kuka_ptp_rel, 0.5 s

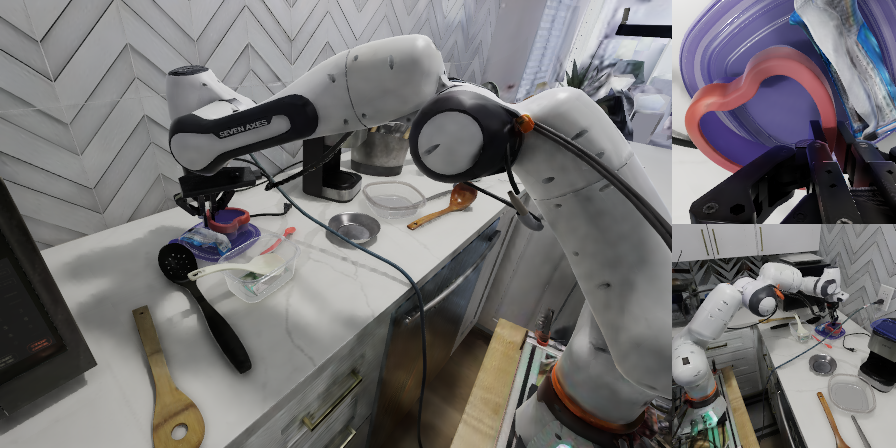R joints 4 43 8 -66 -12 119 36, 789 110 46, 16 -6 -98, 37 93 1, 13. Camera 157 495 478, 48 -70 -53, -80 -59 5

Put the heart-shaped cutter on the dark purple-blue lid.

PTP_REL {A1 -0.33, A2 0.08, A3 0.55, A4 0.06, A5 -0.60, A6 0.09, A7 0.19}
GRIP(0.0)
